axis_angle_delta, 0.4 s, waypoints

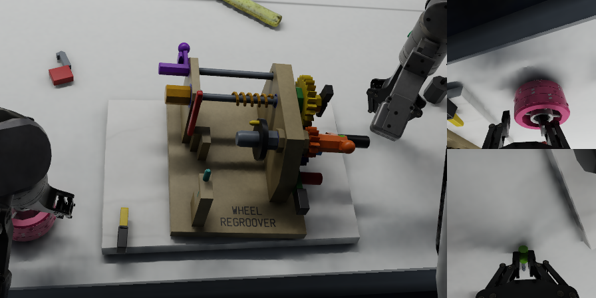R 556 -274 18, 1 -5 -100, 52 85 -3, 12. L 395 249 42, 32 -11 -94, 28 96 -1, 40. Camera 2 203 750, 55 -23 -81, -12 -97 19

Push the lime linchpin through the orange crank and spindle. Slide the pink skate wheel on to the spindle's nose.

right position: -0.1 0.1 -0.1; rotation: 0.10 0.56 0.82 0.1; gripper: 0.0
left position: 1.0 -0.1 0.1; rotation: 0.35 0.93 -0.06 8.2; gripper: 4.1
